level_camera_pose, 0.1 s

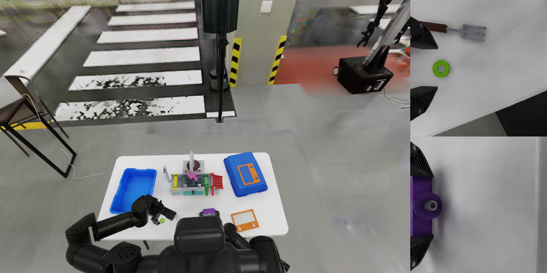R 0 1295 433, -5 76 64, -100 0 -7, 76. L -295 1254 389, 0 100 0, -42 0 -91, 53. Camera 1304, -2 77 64, 100 2 0
R500824358495576564400500493076 L426814347500600500458500409053

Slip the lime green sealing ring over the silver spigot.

R500824358495577564400500493035 L426818347500600500458500409053
